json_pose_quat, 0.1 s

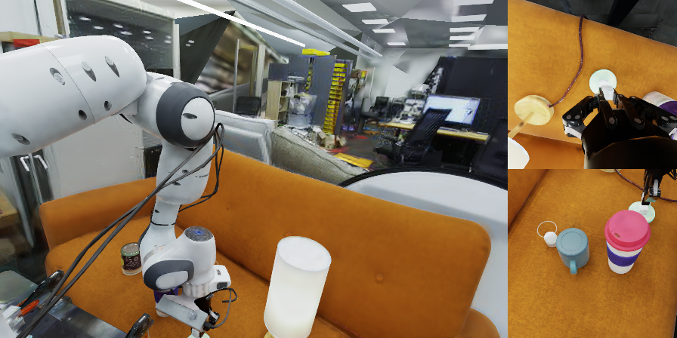R 394 -118 71, 0 0 -100, 1 100 0, 24. Camera -60 -426 791, 88 34 -34, 38 -92 8
{"arm": {"position": [0.394, -0.118, 0.071], "rotation": [0.002, -0.006, -1.000, 0.002], "gripper": 0.024}}

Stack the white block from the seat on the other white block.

{"arm": {"position": [0.393, -0.118, 0.069], "rotation": [0.002, -0.006, -1.000, 0.003], "gripper": 0.000}}
